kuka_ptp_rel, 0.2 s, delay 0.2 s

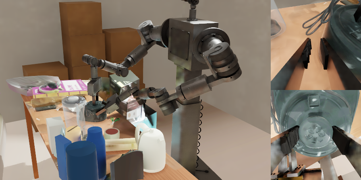R joints 148 -87 -98 -56 1 116 52, 551 -207 123, 0 0 -100, -54 -84 0, 55. L joints 34 103 20 -44 -9 57 -100, 558 -115 82, 77 -29 -57, -32 -95 5, 16. Camera 941 1677 911, -32 -88 -34, -94 34 0

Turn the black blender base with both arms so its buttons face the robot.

R: PTP_REL {A1 0.14, A2 -0.80, A3 0.74, A4 0.82, A5 -1.04, A6 -0.61, A7 3.17}
R: GRIP(13.7)
L: PTP_REL {A1 -0.28, A2 -1.09, A3 0.24, A4 -0.98, A5 0.50, A6 -0.88, A7 0.83}
L: GRIP(16.7)
